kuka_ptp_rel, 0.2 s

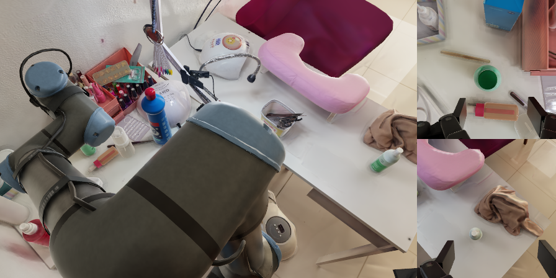R joints -72 -55 -112 -77 82 14, 376 -361 412, 45 0 -89, 2 -100 1, 88. L joints -41 -104 -107 -44 90 0, 497 670 146, 17 19 -97, 74 -67 0, 68. Camera 53 306 867, 49 -3 -87, -5 -100 0

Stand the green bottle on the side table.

L: PTP_REL {A1 0.23, A2 -0.96, A3 0.47, A4 0.49, A5 -0.06, A6 0.23}
L: GRIP(67.9)
